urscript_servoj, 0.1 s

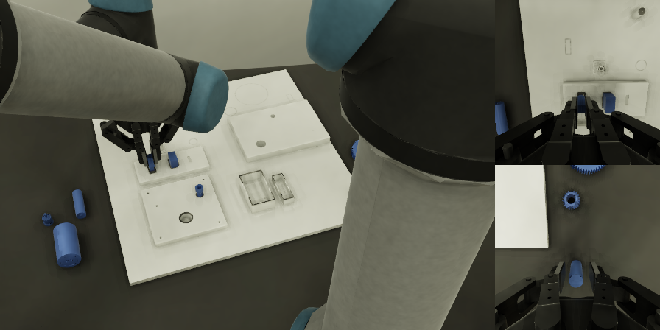R joints -213 -89 140 -143 -90 -41, 371 -330 41, 1 -1 -100, 15 -99 1, 31. L joints -214 -66 108 -132 -90 -43, 541 48 49, 0 0 -100, 15 -99 0, 9. Camera -126 4 716, 67 -12 -73, -17 -98 0
servoj([-3.7098, -1.5455, 2.4519, -2.4874, -1.5683, -0.7203]) # right
rq_move(163) # right
servoj([-3.7321, -1.1550, 1.8862, -2.2978, -1.5717, -0.7425]) # left
rq_move(228) # left

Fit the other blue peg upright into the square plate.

servoj([-3.7097, -1.5318, 2.4581, -2.5004, -1.5687, -0.7205]) # right
rq_move(254) # left
